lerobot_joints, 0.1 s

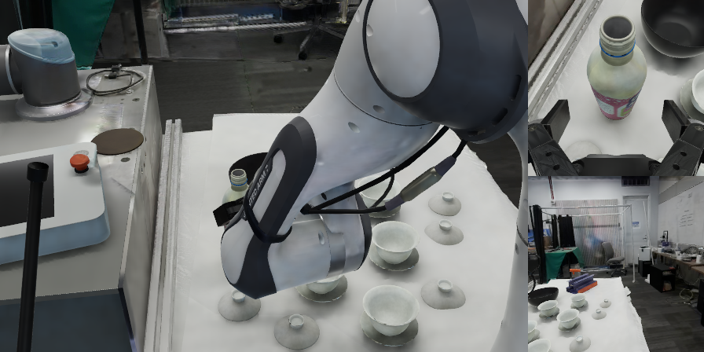R joints 23 11 6 -149 6 205 -6, 528 288 145, 62 34 -70, 48 -88 0, 85. Camera -253 203 732, 83 6 -55, 5 -100 -4
{"j1.pos": 23.4, "j2.pos": 10.5, "j3.pos": 6.4, "j4.pos": -149.2, "j5.pos": 5.6, "j6.pos": 205.2, "j7.pos": -6.5, "grip.pos": 100}

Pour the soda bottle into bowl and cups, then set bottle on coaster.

{"j1.pos": 22.8, "j2.pos": 18.4, "j3.pos": 6.5, "j4.pos": -143.0, "j5.pos": 4.4, "j6.pos": 208.3, "j7.pos": -6.1, "grip.pos": 100}
